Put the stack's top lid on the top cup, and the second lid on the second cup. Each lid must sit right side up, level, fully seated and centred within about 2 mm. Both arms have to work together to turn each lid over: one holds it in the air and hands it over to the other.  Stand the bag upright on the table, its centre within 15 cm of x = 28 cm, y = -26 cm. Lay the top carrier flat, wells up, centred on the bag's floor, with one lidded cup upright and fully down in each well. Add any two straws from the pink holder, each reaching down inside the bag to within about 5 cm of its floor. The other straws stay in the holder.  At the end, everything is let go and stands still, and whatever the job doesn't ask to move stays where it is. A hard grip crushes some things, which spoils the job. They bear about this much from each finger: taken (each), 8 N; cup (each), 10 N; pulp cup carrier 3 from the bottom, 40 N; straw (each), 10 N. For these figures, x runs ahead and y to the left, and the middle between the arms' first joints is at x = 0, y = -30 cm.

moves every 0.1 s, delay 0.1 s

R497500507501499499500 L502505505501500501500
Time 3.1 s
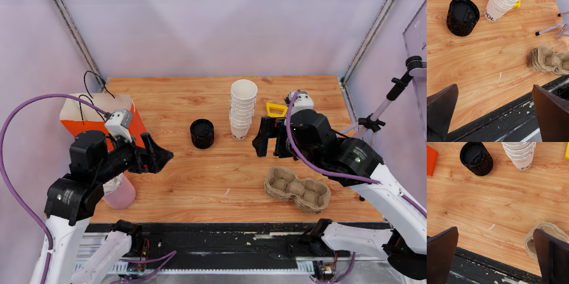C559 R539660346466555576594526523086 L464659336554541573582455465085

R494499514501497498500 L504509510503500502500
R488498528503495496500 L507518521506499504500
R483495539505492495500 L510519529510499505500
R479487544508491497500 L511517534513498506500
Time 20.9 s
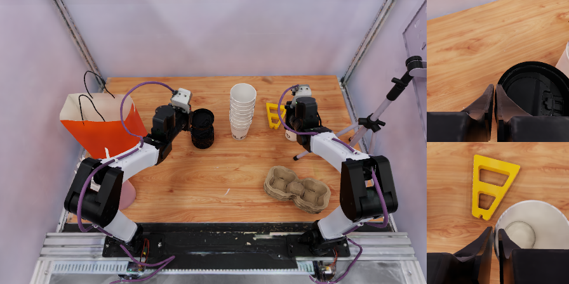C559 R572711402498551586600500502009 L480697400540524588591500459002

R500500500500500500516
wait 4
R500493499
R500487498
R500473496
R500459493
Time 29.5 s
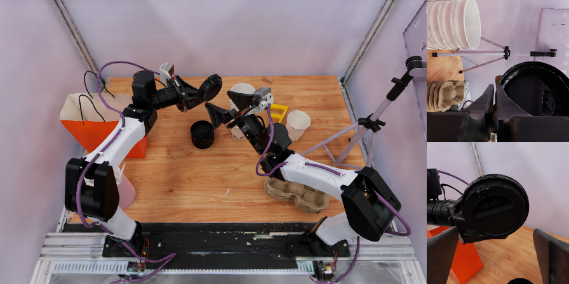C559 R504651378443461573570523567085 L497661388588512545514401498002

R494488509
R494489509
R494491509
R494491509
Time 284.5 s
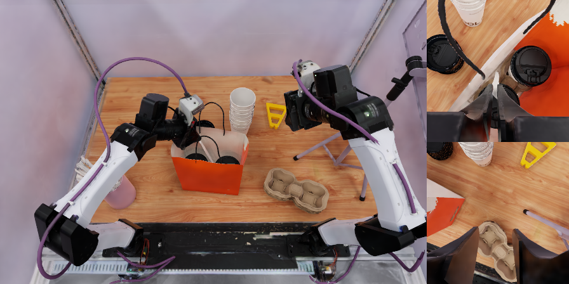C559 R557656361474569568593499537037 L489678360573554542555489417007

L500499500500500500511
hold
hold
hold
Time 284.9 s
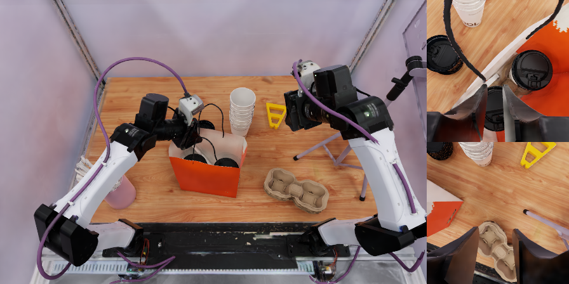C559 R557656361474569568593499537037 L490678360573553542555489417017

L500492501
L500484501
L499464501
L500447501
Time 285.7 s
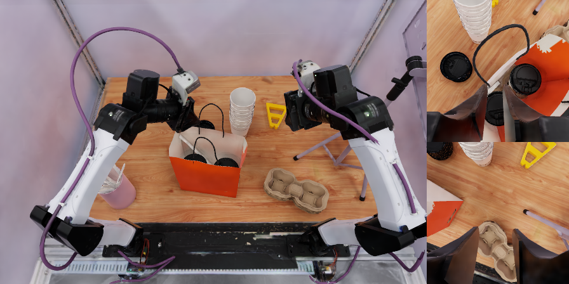C559 R557656361474569568593499537037 L488653362574549546557492418017

L457503499491483507500
L455506498492481507516
L453500497495479505516
L456495496497480504512
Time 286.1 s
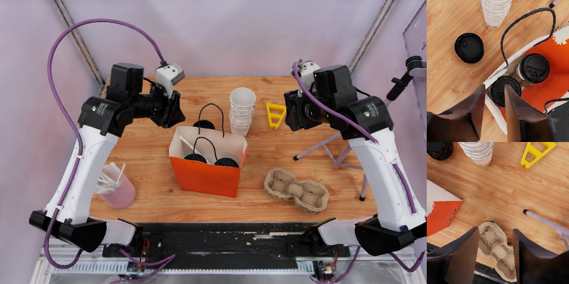C559 R557656361474569568593499537037 L475653363562557554570490429032

L455494494498479504528
L454496493497479504527
L459498494497480504518
L457498491497479504500
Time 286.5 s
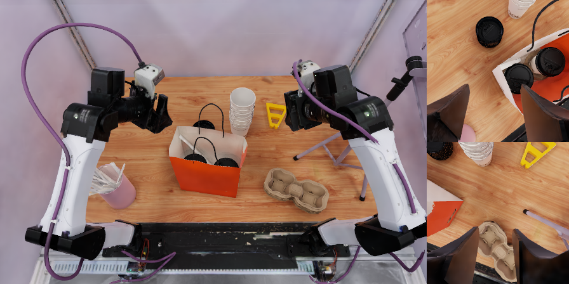C559 R557656361474569568593499537037 L462652361549560563582492444060

L457498488497478504500
L461498489497480503500
L459500486497479504500
L458502483496478504500
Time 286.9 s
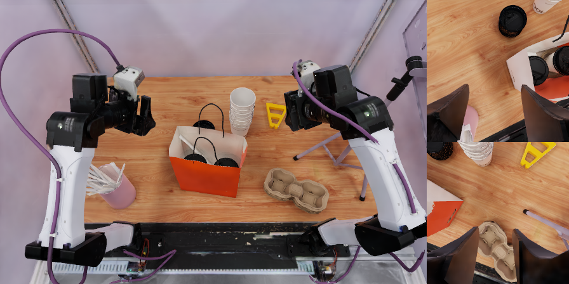C559 R557656361474569568593499537037 L451651358535562570591494459060

L463502485496480503500
L462503481496479503500
L464505480495479503500
L466506481495480503500
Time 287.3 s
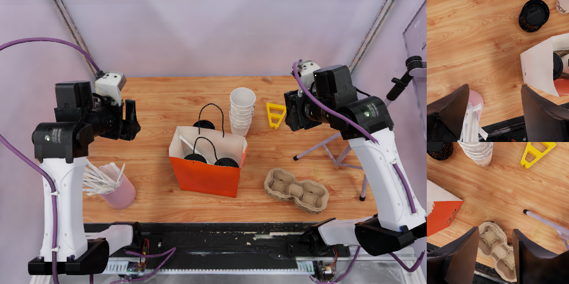C559 R557656361474569568593499537037 L440651353520564574597496477060

L470507481495482503500
L475508483495484503500
L478508485495486502500
L481508488495487502500
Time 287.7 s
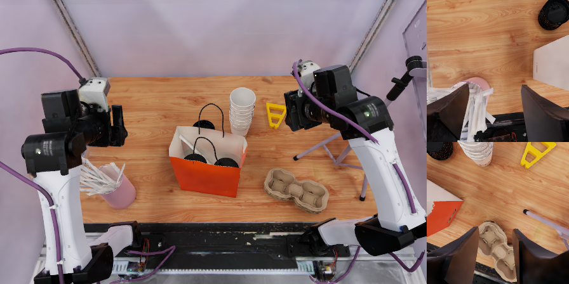C559 R557656361474569568593499537037 L433651348509565575599499489060

L483508490495488501500
L487508492495490501500
L487507492495491501500
L488507492496491501500
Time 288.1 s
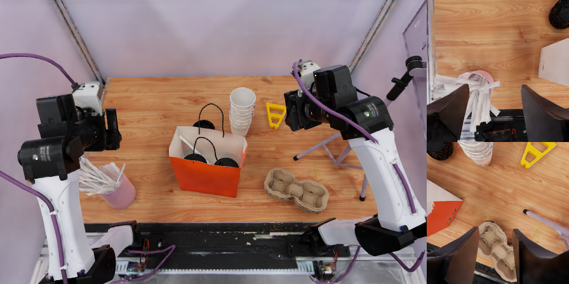C559 R557656361474569568593499537037 L430651345502567575600500497060

L488506492496491501500
L489505492497491501500
L491505494497493500500
L492505497497494500500
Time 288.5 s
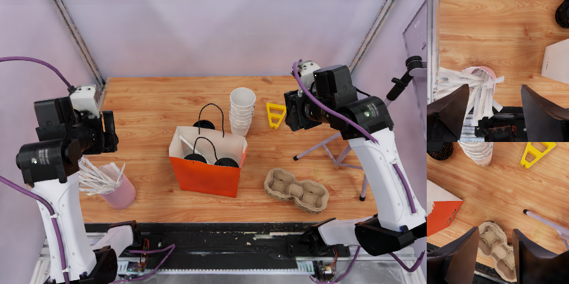C559 R557656361474569568593499537037 L428652343498567574600500502060

L494506499497495500500
L496506499497496500500
L496506500497496500500
L496505500497496500500
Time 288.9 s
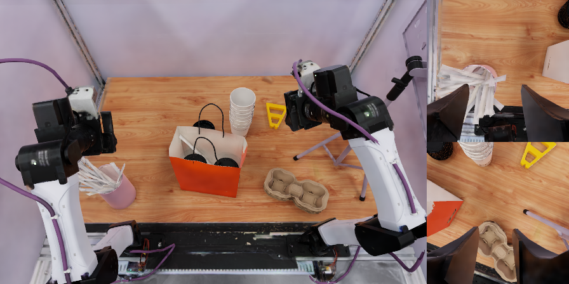C559 R557656361474569568593499537037 L427652342497567574600500503060

L497504500497497500500
L498503500498498500500
L499502500
hold
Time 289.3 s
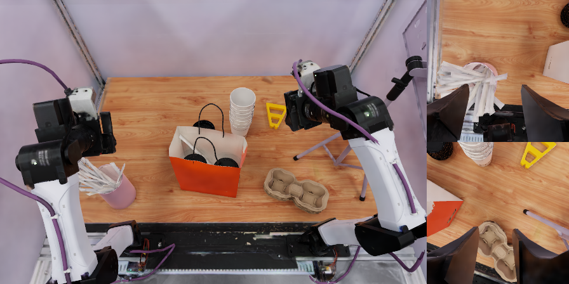C559 R557656361474569568593499537037 L426653342495568573600500506060

hold
hold
hold
L502504501498501502464
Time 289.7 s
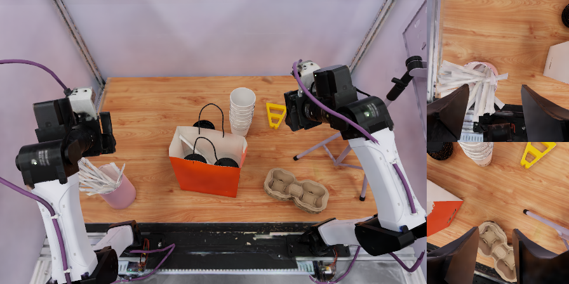C559 R557656361474569568593499537037 L426653342495568573600500507060

L503509501497501504464
L507520502493501509475
L508530504491500514500
L508535506490499519500
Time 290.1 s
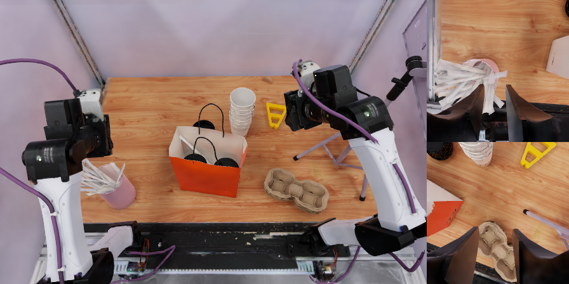C559 R557656361474569568593499537037 L429657342495573568600505503024

L504536508491497522500
L501534509492495523500
L500534510492494523500
L498533509494494521500
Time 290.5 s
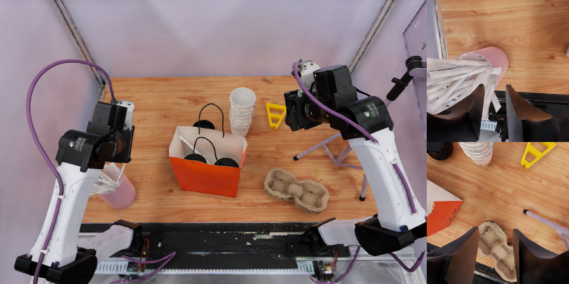C559 R557656361474569568593499537037 L434673342481581555596527494024

L496530508496495519500
L494521505499496514500
L491514504502496509500
L490512503503497506500
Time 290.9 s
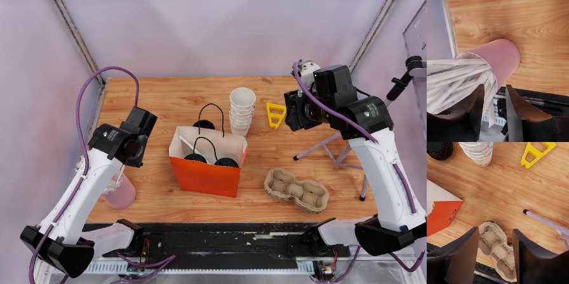C559 R557656361474569568593499537037 L435683343467581548591541493024

L490511502503498504500
L491508501504499503500
L493502502504499502500
L492501502504499502500
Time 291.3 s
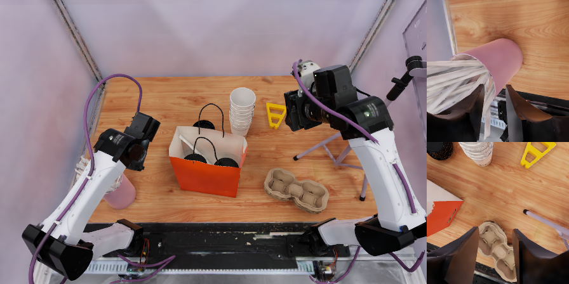C559 R557656361474569568593499537037 L434688343466581548590542493024

L491501502503499503500
L490503500502499503500
L490503500502500503500
L491502500502500503500
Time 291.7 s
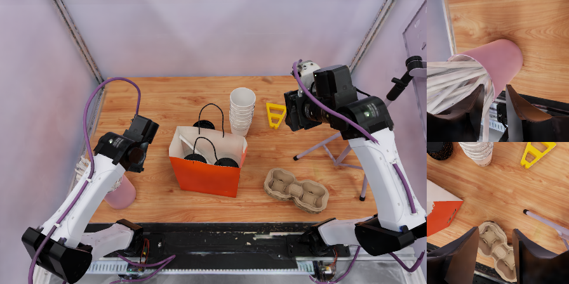C559 R557656361474569568593499537037 L432690343465580548590542494024

L493499501502500502500
L494497502502500502500
L495496502502500502500
L495496501
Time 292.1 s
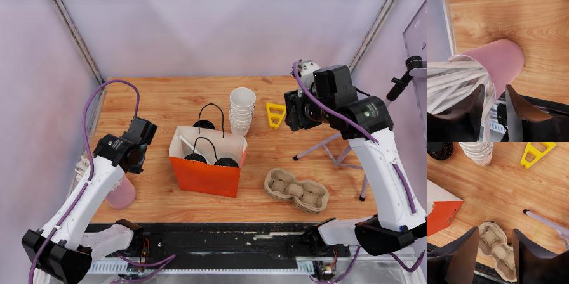C559 R557656361474569568593499537037 L432690343465580548590543495024

L495497501
L495497500
L496498500
L498499500
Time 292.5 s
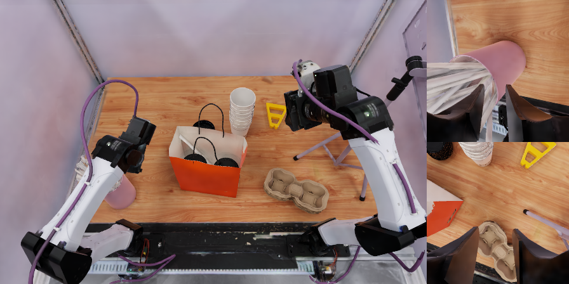C559 R557656361474569568593499537037 L431690343464579550590544495024

hold
hold
hold
hold
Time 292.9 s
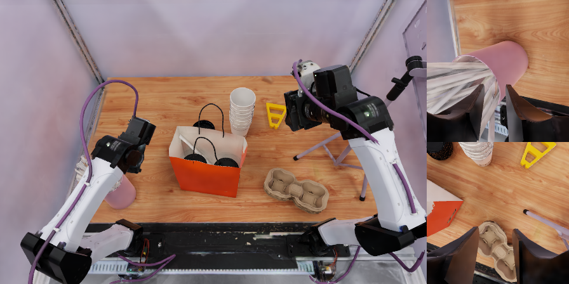C559 R557656361474569568593499537037 L430689343464579550589544495024

L501500500500500500482
L501500500500500500482
L501500500500500500487
hold
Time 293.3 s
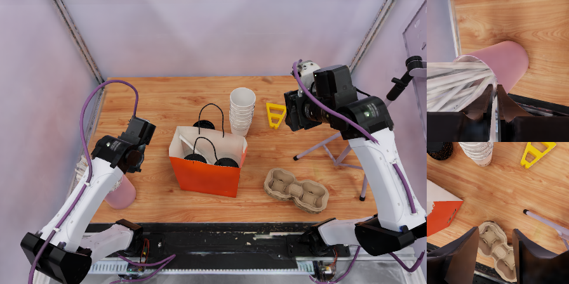C559 R557656361474569568593499537037 L430689343463579550589545495004

hold
hold
L504494502499501499500
L508486503
L515472506498504499500
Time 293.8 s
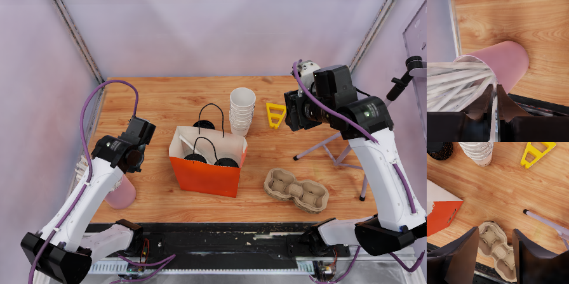C559 R557656361474569568593499537037 L430689343463579549589545495004

L521459508499505497500
L523451506500508495500
L521451501499510494500
L518453493498514492500
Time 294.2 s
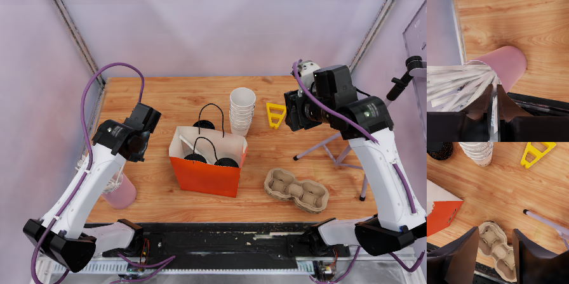C559 R557656361474569568593499537037 L436676348468578553590543491004

L516454488498518491500
L511456480501519490500
L507457474504518488500
L499461466509513487500
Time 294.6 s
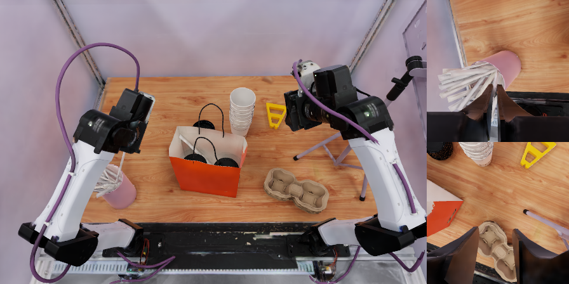C559 R557656361474569568593499537037 L440662346482578559591536480004

L494461461514509485500
L489463458517505484500
L488464460519502484500
L491460470519501483500
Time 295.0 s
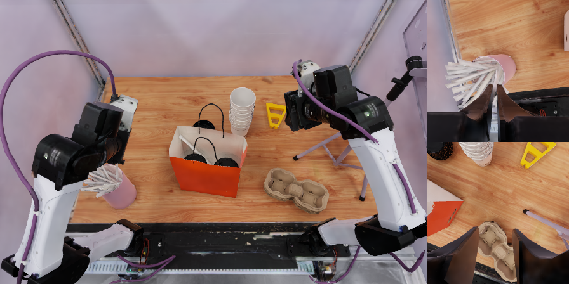C559 R557656361474569568593499537037 L435651334495568573594527481004

L494457480519500483500
L501449506517499483500
L511444527516502484500
L526436544517509484500
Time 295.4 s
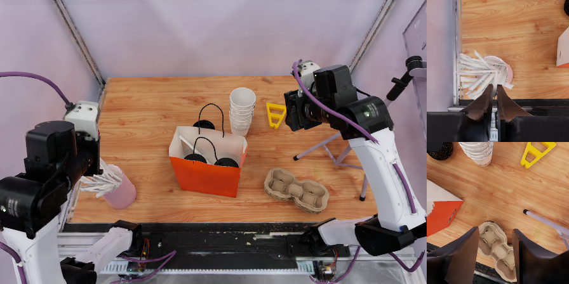C559 R557656361474569568593499537037 L429638329493555583599515499004

L536435553516513484500
L546442539516520485500
L552447519516523486500
L554458496515527488500
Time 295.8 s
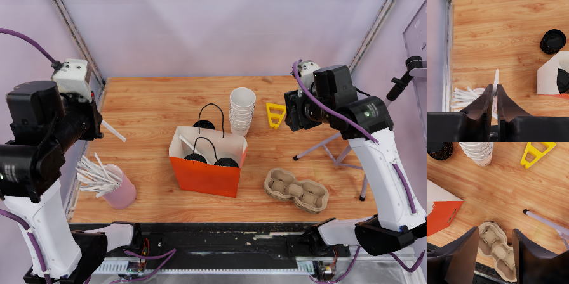C559 R557656361474569568593499537037 L438624345508547588599506488004

L553459480516528489500
L537471482512520491500
L537472484511520492500
L538470485511520491500
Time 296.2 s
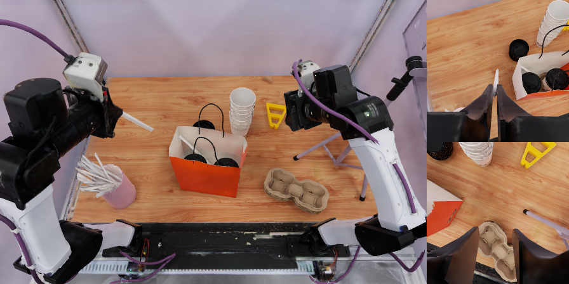C559 R557656361474569568593499537037 L449618341529538588594502467004

L532472488511518492500
L532469487512517491500
L530470489511516491500
L532472489510516491500
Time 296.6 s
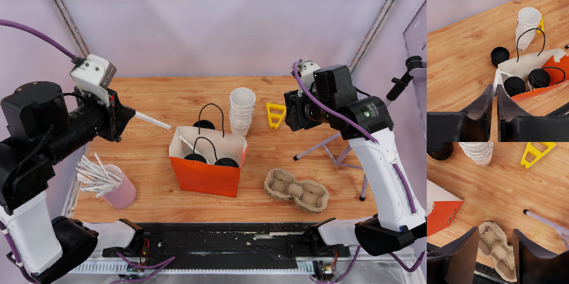C559 R557656361474569568593499537037 L460613336549531581585502448004

L528473491509514491500
L523473492509512491500
L522475493508511492500
L519477493507510492500
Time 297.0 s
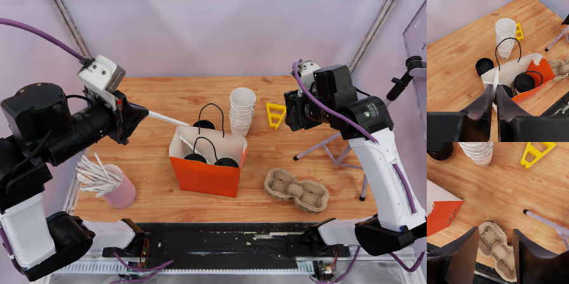C559 R557656361474569568593499537037 L467609334560524576579501438004

L517479493507509493500
L514480495506507493500
L514482495506508494500
L513484495505507494500
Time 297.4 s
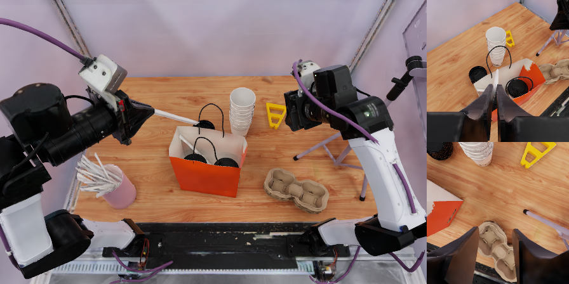C559 R557656361474569568593499537037 L470607332565520573575501433004

L514484495505508495500
L514485494505508495500
L512486495504507495500
L510486495504506495500
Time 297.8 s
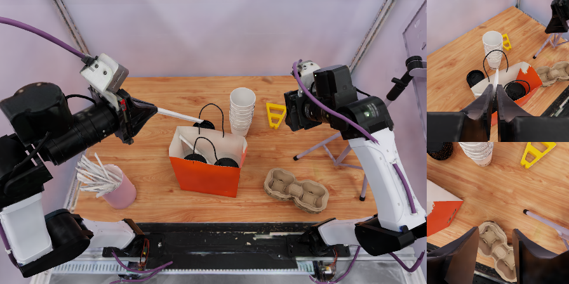C559 R557656361474569568593499537037 L472606332567518572573501432004

L508488496504505496500
L508489496503505496500
L507490496503505496500
L507490496503505496500
